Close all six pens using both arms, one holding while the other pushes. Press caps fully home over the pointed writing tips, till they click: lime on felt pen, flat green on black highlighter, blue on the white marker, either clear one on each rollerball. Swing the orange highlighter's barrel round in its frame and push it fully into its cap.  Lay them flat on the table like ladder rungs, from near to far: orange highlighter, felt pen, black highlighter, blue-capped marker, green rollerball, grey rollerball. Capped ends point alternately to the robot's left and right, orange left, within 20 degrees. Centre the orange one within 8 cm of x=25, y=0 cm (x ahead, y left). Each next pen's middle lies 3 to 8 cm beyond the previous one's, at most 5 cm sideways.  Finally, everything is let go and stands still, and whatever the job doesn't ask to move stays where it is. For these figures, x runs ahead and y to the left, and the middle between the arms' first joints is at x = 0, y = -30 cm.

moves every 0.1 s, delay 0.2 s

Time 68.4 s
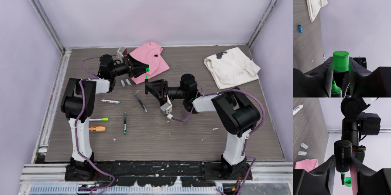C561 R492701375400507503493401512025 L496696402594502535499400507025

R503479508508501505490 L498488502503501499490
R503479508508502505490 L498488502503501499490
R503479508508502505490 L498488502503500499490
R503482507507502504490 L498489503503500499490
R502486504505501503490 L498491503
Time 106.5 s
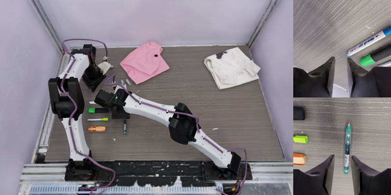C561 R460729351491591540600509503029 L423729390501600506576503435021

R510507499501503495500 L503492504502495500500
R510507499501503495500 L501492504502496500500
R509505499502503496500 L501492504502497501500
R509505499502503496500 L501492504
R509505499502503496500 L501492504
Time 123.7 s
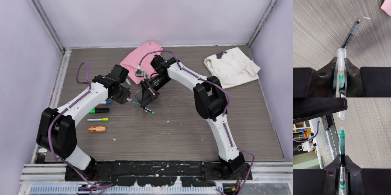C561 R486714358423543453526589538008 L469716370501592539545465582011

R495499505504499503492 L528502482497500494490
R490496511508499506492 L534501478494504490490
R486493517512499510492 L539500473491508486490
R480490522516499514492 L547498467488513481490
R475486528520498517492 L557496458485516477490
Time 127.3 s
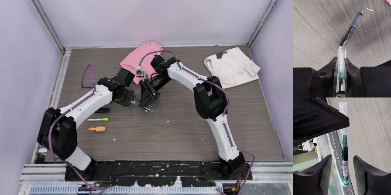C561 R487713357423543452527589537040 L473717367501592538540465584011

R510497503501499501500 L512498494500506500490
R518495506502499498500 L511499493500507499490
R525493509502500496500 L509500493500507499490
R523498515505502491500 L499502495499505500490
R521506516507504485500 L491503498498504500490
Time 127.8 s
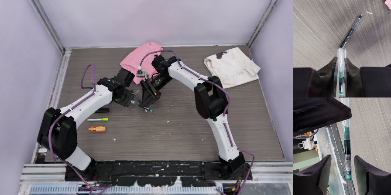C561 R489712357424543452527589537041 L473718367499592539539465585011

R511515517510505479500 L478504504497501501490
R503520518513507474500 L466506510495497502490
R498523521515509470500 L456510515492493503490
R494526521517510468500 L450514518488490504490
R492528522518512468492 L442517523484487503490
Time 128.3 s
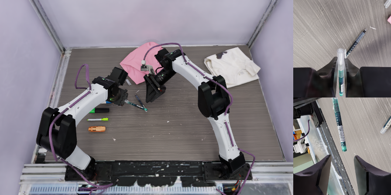C561 R493711363429558460541580544041 L463720370494593536534468588011

R494529524519514468492 L438514529484485502490
R495528528521516469490 L437512532485486501490
R494526531523517470500 L438512531484487499490
R494525531525518472500 L448514528486490498490
R494523531526518474500 L455515525488493497490
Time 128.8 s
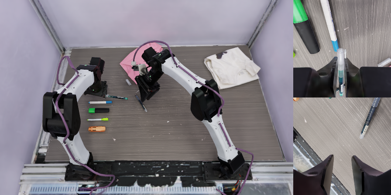C561 R488717368449584480566553554032 L434728383480597517508485598011

R494521529526518477500 L471516517491497496490
R491518532527518481500 L482515514493500496490
R491517530524516486500 L495515509496502496490
R491517529522514490500 L503514507498504496490
R493517525518512494500 L508513504499505496490
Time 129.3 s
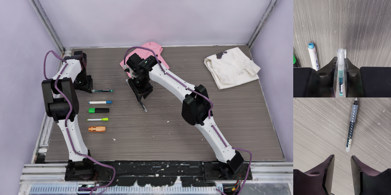C561 R483724372472596505581520554030 L415736393478598503492495600011

R495518522515510496500 L509513504500505496490
R498518516510508497500 L510513501499505496490
R499514512508506497500 L510513498498505496490
R498507512507506499500 L510510498498505496490
R498506511507505499500 L510507499498505496490
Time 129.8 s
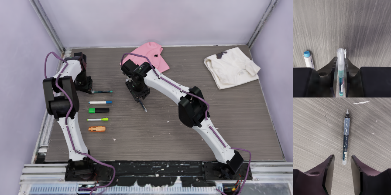C561 R481730375480596517586509551030 L414740393478598502491497600011

R499506510506505498500 L510505499498505496490
R500506509506505498500 L510505499498505496490
R499505509506505498500 L510504499498505496490
R499505509506505498500 L510504499498505496490
R500504508506504498500 L509503500499504497490
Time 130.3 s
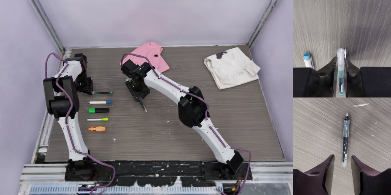C561 R481731376480596519586508551030 L414741393479598501492497600011

R500505506504503499500 L508501501500503497490
R501504504502502499500 L505499501
R501500503 L504499501
R500498503 L503499501
R500498501 L502499501
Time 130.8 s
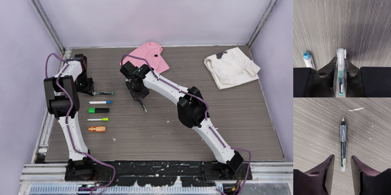C561 R481733378483596524588504548030 L416742392482598500495499600011

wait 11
R498502502 L500499500500500501526
R497506503501499501500 L500499500500500501526
R497513504 L500499500500500501524
R498521502
R500525501 L499494497499500501500
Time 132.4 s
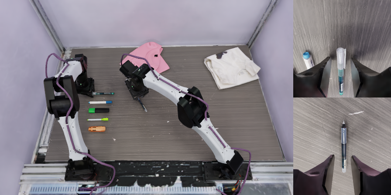C561 R480732379481595525588505547030 L416742393483598500495499600035

R501527499 L499488495498500500500
R502526499 L499479496
R502523499 L499469497
R501518500499499499500 L499464502
R502516499 L499465503502500501500
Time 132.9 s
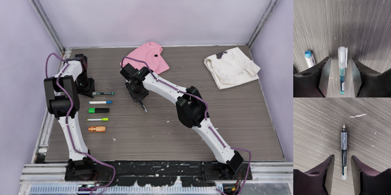C561 R480737379481595525588505547030 L416741392483598499495500600036

R501512499 L499472501
R501510500 L499480498
R502509499 L499484498
R502509499 L499485500
R502510499 L499486501
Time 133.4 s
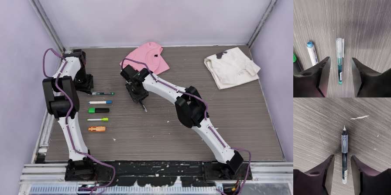C561 R480739379481595525588505547030 L416736393483598500495500600036

R503510499 L498490501
R503509499 L499495500
R503508498
R502504500 L500503500
R501503500 L500503501
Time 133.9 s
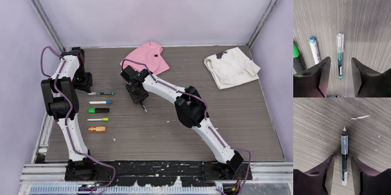C561 R480741378482595524588505548030 L416731393482598501495498600036

R501503500 L500503501
R501503501 L500503501
R501503500 L500503501
R501503500 L500503501
R501503500 L500503501
R501503500 L500503501
R501503500 L500503501
R501503501 L500502501
R501503500 L500502501
R501503500 L500502501
R501503500 L500503500
R501503501 L500503500
R501503500 L500503500
R501503500 L500503499
R501503500 L500503499
R501503500
R501503501
R501503500
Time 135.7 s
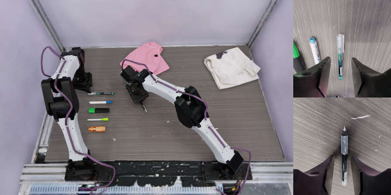C561 R480741378482595524588505548030 L416732393482598501495498600036

R501503500
R501503500500500499469 L503500500500502500500
R501503500500500499469 L505500501500504500500
R501503500500500499481 L512500504500510501500
R500502500500500500492 L518499507500515501500
R503498497498499499492 L527498511501521502500
R505493494497499498492 L533496516502526503500
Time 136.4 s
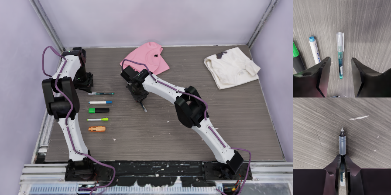C561 R480741379482595525588504548008 L418732393482598501498499600036

R508483490493496498492 L538494519502530503500
R512472486490494498492 L541494522503533504500
R518465482483489502492 L542494522502533504500
R524460480478485505492 L542495520502533505500
R535464476471481512492 L542494520502533505500
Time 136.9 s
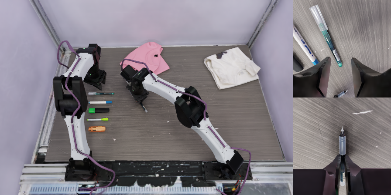C561 R481739376482596519586506551008 L433732399481598508529498596036

R542466473465479518492 L542494518501533505500
R550471469463480527492 L541494517501532505496
R553465468463483535492 L541494516501531506500
R550464467469490540492 L536495513501527506500
R541454474477496544492 L532495512501524505500
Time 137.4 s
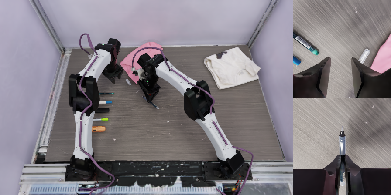C561 R496733373466592481573538556008 L452731407483596520563495578035

R531451478485501543492 L523499511501518504500
R523451484492504541492 L517501509501515503500
R516458487495506535492 L508505506501510503500
R513463489497507529492 L504507504501507503500
R506467493499505521492 L502506503501505502500
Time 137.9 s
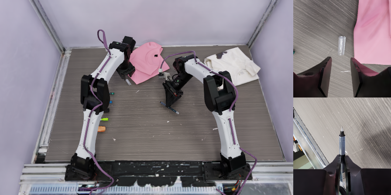C561 R517730365434562458552578535008 L465731411485595526580496560033

R504469495501504516492 L500507503501504501500
R499470498503503512492 L499506502500503501500
R497471498503502509492 L499506501
R496471500503501507492 L500504501
R496472501503501506492 L500503501
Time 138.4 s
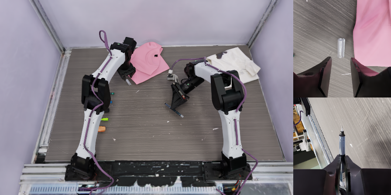C561 R522728362423549459540587528008 L465733412484595527582497558033

R496472501502501506492
R496472501502501506492
R497474500502501505492
R498480500501501504492
R499489500
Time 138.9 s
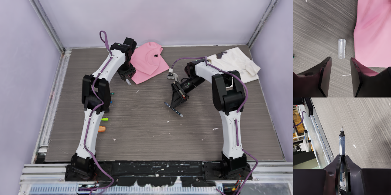C561 R521725362421547460537588530008 L465734412484595526582498557033

R500497500
R501503500
R501504501
R500504501
R500504501
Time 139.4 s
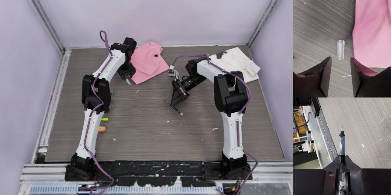C561 R521720362419544462534589531008 L465734412484595527583498556033

R500505500
R500505500
R500505500
R500505500
R500505500
R500504500
R500504500
R500503500
hold
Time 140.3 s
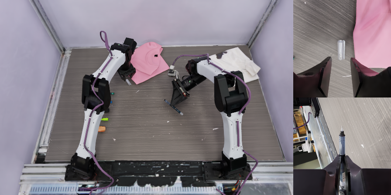C561 R521720362419544462534589531008 L465734412484595527583498556033

hold
hold
L500503502501500500488
L500507505501500499488
L500512506502500499491
L501514508
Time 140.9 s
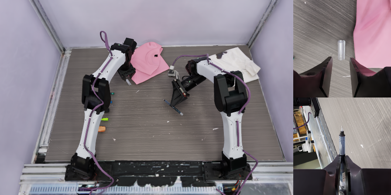C561 R521721362419544461534589530008 L465735412484595527583498556026

L502518505
L502516505
L502515504501500500500
L502513503
L501511503
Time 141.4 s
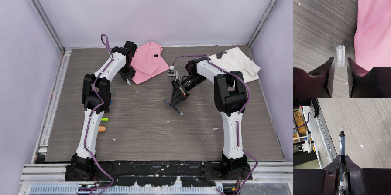C561 R521721362419544462534589531008 L465740412484595527583498556021

L500511501499500500500
L500508501
L501505502
L501503502
L501503502
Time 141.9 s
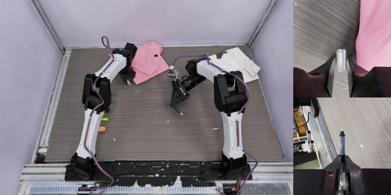C561 R521721362419544462534589531008 L465742412484595527583498556021

L502504502
L502504502
L501504502
L501504502
L501503502
L502503502
L502503502
L501503502
L501503501
L500503500
L501503500
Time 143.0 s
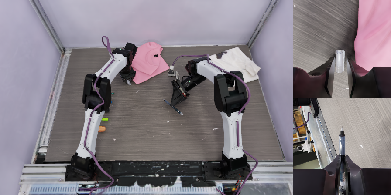C561 R521721362419545462535589531008 L465742413484595527583498556021

L500503499
L501503499500500500479
L501503499500500500479
R501500499 L499503498499500500487
R501500499 L498503497499500500490
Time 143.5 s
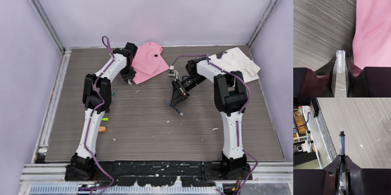C561 R521721362419545462535589531008 L466742413485595528583497555013

R502500498 L498498495498500500490
R503500497 L497493493497500501490
R504500496 L499483493498499500490
R504500496 L501472494499498500490
R505500496 L506465496503497498490
R505499496 L512460499507495496490
R506498496 L518463495511493494490
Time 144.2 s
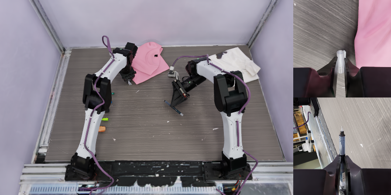C561 R521721361419545461535589530008 L465741412484595526583499556012

R506497497 L525461491514491491490
R504496500 L534456486519489488490
R502495501 L542450489524486485490
R500495503 L549448486526485481490
R498495504 L553448483526483478490
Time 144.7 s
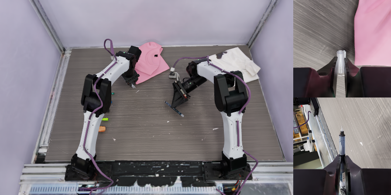C561 R522722360420544461536589528008 L472740405486595529579493561012

R497495505 L554451478525484475490
R496495506503500501492 L554453476523484474490
R497495506 L549457477520486476490
R498496505 L544459479517488478490
R498497504 L535464484513491483490
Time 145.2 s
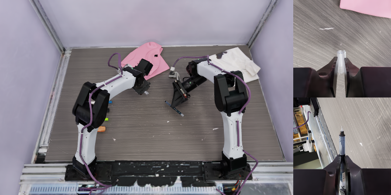C561 R522722361419545461535589529008 L490733390499589545567467566012

R498497504 L527468486510493487490
R498497503 L517470494509495491490
R499497503 L510473497507496493490
R499498501 L505473501507497495490
L502473504506497495490
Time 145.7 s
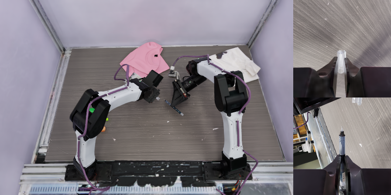C561 R522721362419545462535589530008 L503730381508586551560455566012

L501473505506497496490
L500473505506498496490
L501473504506498496490
L501473504506498496490
L501475504505498496490
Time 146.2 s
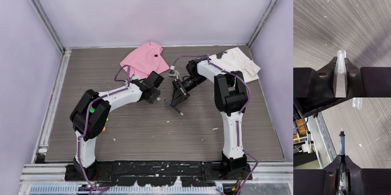C561 R522721362419545462535589530008 L503730381508585552558454567012

L500482503504499497490
L500493501
hold
L500504499
L500504500
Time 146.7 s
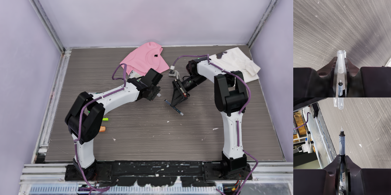C561 R522721362419545462535589530008 L504723382510582557555448565012

L500504500
L500504499
L500504499
L500504499
L500502500
hold
L500502500
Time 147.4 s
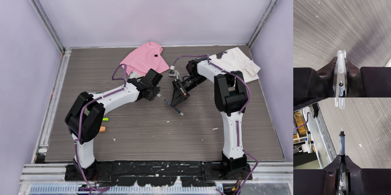C561 R522721362419545462535589530008 L504723382510582557555448565012

L500502500
hold
L501502499
L501502499
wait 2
L500502500
L501503500
L503503499
L505502497
L506501496500501500490
L507499495500502500490
L508498494
L508498494500502500490
L508499494500502500490
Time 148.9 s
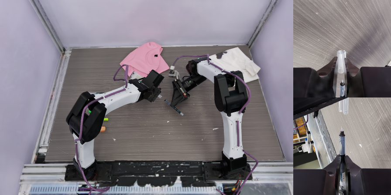C561 R521721362419545462535589530008 L505724380511582556557449564012

L509499493500503499490
L513499489500502499490
L516499484
R498499504502500502492 L525500474497502498490
R494496508504500504492 L531501468495503496490
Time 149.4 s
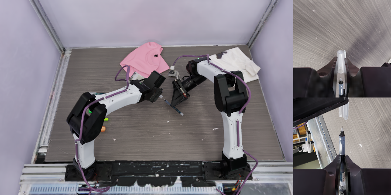C561 R522721362419545462535589530008 L507724380511581558557447563012

R489493514508501508492 L534501464491507493490
R484490522513501513492 L538500461488512491490
R479485529517501517492 L548499449484518487490
R474481536522501521492 L559498436481523484490
R472479538523501523492 L563497430480525482490
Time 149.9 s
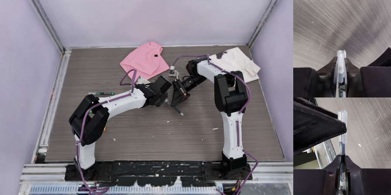C561 R522722362420546462536588531008 L512724374513581557557447562012

R471477541525501524492 L566496426478526481490
R471477540525501524492 L565496427478526481490
R471477540525501524492 L565496427478526481490
R476482533520501520492 L553498442482521485490
R481487526515501515492 L541499456486516489490
R487491518510501510492 L527500471490510493490
R493495509505500505492 L513500485494504497490
R497496504501500503492 L504500493497501499490
R500498498498500500492 L495500501499498502490
R500498498 L494500503499497502490
L492500504498497501490
L491500505498496501490
L491500505498496501490
L491500505498496501490
L492500505498497501490
L492500505498497501490
L492500505498497501490
L492500505498497501490
L492500505499497501490
L492500504499497501490
L492500504499497501490
L493501504499497501490
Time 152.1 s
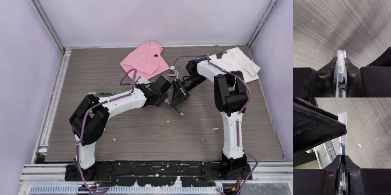C561 R522722362419545462536588531008 L513724374513581557557447563012

L493501504500497501490
L494501503500497501490
L495502503
L495502503
L495502503
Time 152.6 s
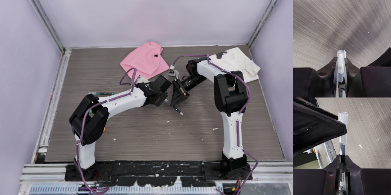C561 R521721363419545462535589530008 L512723374513582556557448564011

R501500499500500500534 L499502499501499501490
R501501499500500500534 L503502495501501502490
R501501499499500499529 L503501496
R501503503 L510499491501504500490
R506502503503499499500 L515495490501506499490
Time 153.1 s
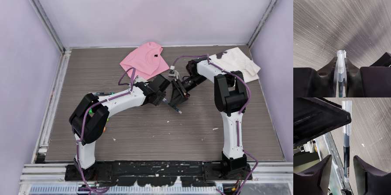C561 R521720362419544461535589528040 L509725376509583556554449567011

R511500502503498499500 L515495490502506498490
R520496503503499499500 L514495491502507499490
R527493505502499498500 L512496491502508499490
R530494507503501496500 L504498492501511502490
R529496508504502495500 L498501492500515505490
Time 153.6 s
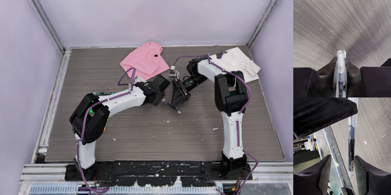C561 R523719361419543460533590528041 L509725376507583555554450568012

R522502505504503492500 L488503494497523511490
R517503504504503491500 L480503496495530515490
R515503503505504490500 L473502499492540520490
R515506504504506489500 L471500501489549523490
R516508504504507488500 L471497506488558524490
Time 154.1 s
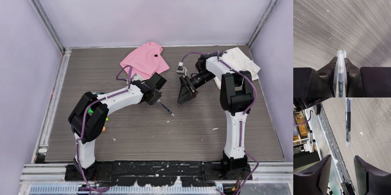C561 R530715363418545465536589529041 L502728377504586552568460561011

R517509506504508488500 L469499509486564524490
R516509507504508488500 L466502508486568522490
R516509508504509488500 L465503508485571519490
R516509508504510488500 L465502509486573515490
R516509508504510488500 L467500512487574511490
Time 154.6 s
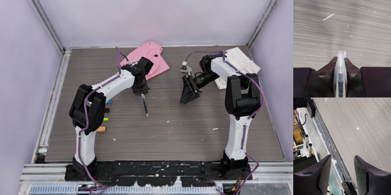C561 R534714363420552471544584530041 L485729384503593536598490518012

R517509508504511488500 L468499513489575506490
R517509509504511488500 L469499514491575503490
R516509508504511488500 L470499514493575498490
R515509509504510489500 L471500516495574495490
R514509509503509490500 L473500517498571491490
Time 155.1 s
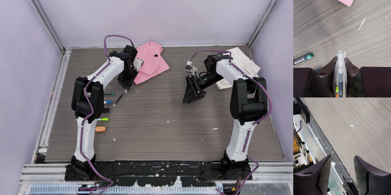C561 R537714362422560480554580527041 L465731393508598516586502449012

R513509508503508491500 L475500519501568488490
R511510507502507492500 L480502517503560487490
R510509506502506493500 L486503518505553486490
R508509507502505494500 L495507514506542486490
R508509507502504495500 L503510512506533487490
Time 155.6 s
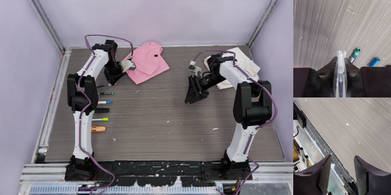C561 R539713362425564486560576525041 L446733402519598504536497407012

R507509507502504495500 L511512507505523489490
R507509507502504495500 L517513505504516490490
R506508506502503495500 L520515502502511491490
R504505505502502497500 L521518500501509492490
R502502503 L520516498500507492490
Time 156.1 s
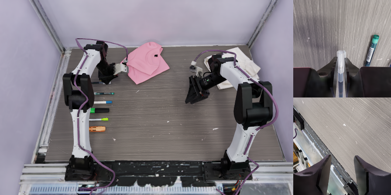C561 R541715363426566488563574524041 L439737405525597501511498401012

L519513497500507493490
L520507499501506492490
L520504500501506492490
L520503499501506492490
L519503499501506493490
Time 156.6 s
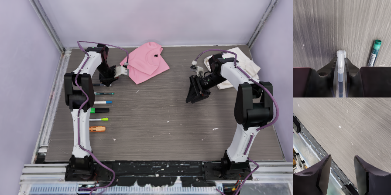C561 R541716364428568490565572524041 L440741405525597500509497400012

L519502499501506493490
L519502499501506493490
L518501498501505493490
L516500499501504494490
L512499500501503496490
